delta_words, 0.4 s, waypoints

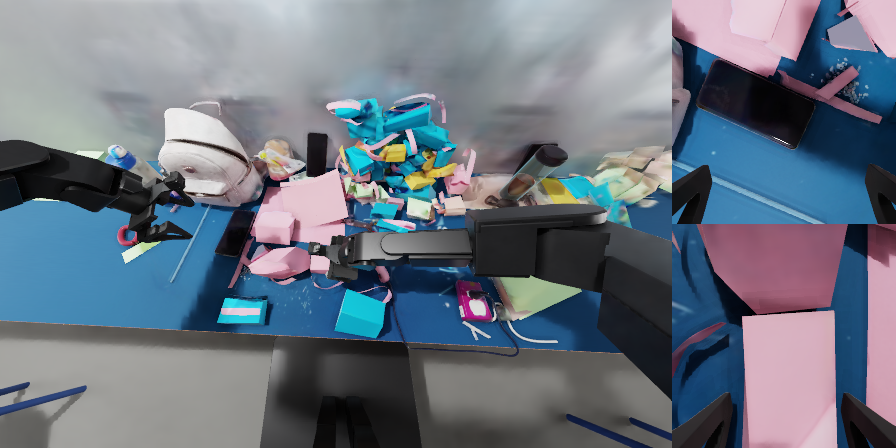R -12 567 203, -48 86 15, 9 -12 99, 65. L -349 425 258, 40 91 12, 29 0 -96, 90. Base. Camera 602, 0 87 50, 100 0 0

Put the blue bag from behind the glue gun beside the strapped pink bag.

R right 13 up 12 near 15 tipnear 1 ccw 1 tipright 1 open 1 L right 0 tipaway 0 open 1 B500500500
